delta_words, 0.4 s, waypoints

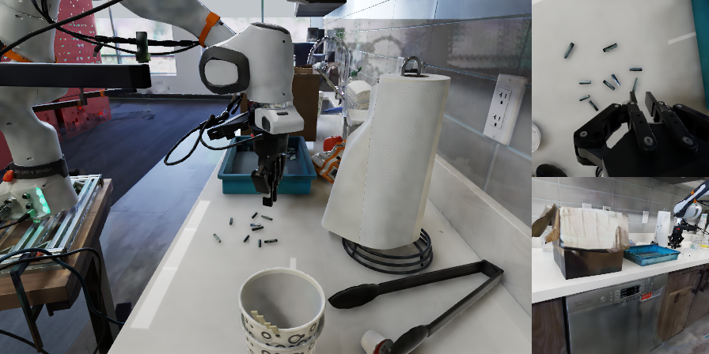R 9 326 646, 0 100 2, 40 -2 92, 21. Camera 380, 0 39 92, 100 0 0

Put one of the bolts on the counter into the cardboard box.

R left 3 down 33 away 1 tipnear 1 cw 13 close 1
